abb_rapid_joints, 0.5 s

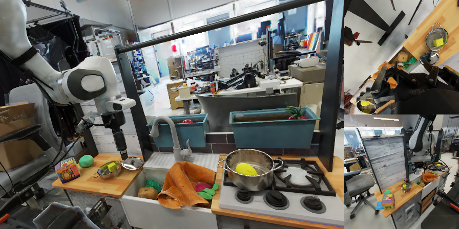R joints 16 43 -13 -109 13 146 38, 593 26 241, -8 -2 -100, 69 72 -7, 89. Camera 188 -407 537, 85 42 -31, 38 -90 -20
MoveAbsJ [15.7,43.2,-13.1,-109.0,13.5,146.0,37.8], vmax, fine, tool0;
g_MoveTo 88.9;

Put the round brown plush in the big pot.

MoveAbsJ [11.5,56.1,-13.5,-98.1,16.1,145.9,40.3], vmax, fine, tool0;
